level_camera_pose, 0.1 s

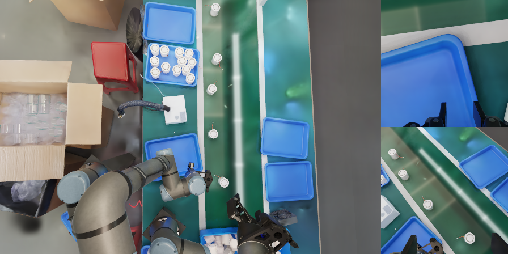R 257 617 -204, 28 87 40, 79 3 -62, 88. L 123 1125 -187, -1 100 2, -7 2 -100, 35. Camera 1242, 12 99 7, 99 -12 0
R564654199528587540579503438088 L531781203499600502493502400035

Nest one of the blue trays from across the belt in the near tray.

L534778239497600503513503401035
